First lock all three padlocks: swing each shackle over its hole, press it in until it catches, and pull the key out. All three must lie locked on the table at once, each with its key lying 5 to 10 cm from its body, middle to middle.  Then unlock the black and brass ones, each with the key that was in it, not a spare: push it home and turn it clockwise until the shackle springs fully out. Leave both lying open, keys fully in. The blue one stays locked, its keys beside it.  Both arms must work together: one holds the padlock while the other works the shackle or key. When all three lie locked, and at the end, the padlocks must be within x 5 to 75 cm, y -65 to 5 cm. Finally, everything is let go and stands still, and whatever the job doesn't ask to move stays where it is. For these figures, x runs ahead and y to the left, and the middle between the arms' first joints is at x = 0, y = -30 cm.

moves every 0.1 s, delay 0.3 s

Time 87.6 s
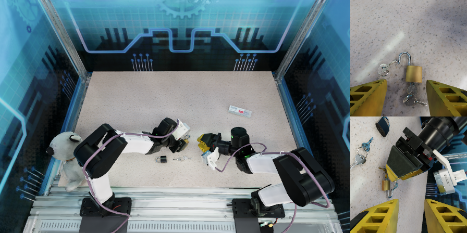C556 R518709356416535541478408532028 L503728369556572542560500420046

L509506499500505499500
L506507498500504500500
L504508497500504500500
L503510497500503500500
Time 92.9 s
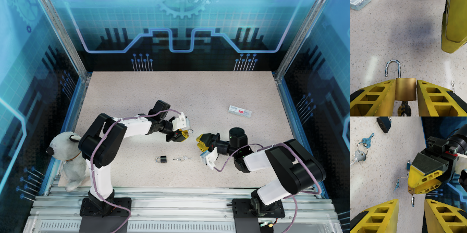C556 R517712358416534542478407531028 L509718369581559500501498400023

R496491500509497503500 L494486481495521493490
R496490499509497503500 L493486481494520494490
R496490499509497503500 L492486481494520494490
R496491499508497502500 L492485482494518494490
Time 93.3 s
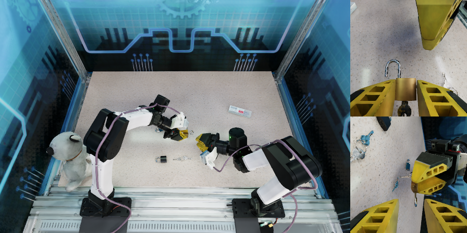C556 R517713359415532542478407528028 L508716367581556481477500403023

R496493498506497502500 L493486483493513495490
R497494498504497501500 L494487484492508496490
R497497497503498501500 L495487487492504497490
R498498497502498501500 L497487491492502498490
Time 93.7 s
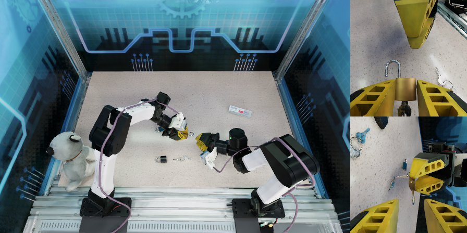C556 R516711360415529543480405523028 L507716365579553468461503408023

R498498498 L498487493492501498490
R499499499 L498487494492500498490
L498489494492500498490
L497493494493500500490
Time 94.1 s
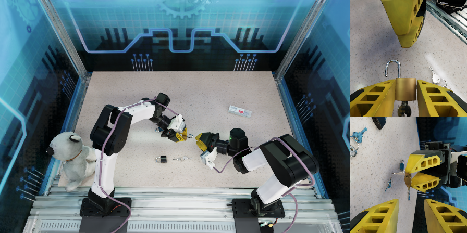C556 R516711360414527543480404521028 L506716363577552464456504410023

L497496494495500501490
L498499496496500501490
L499501497
hold
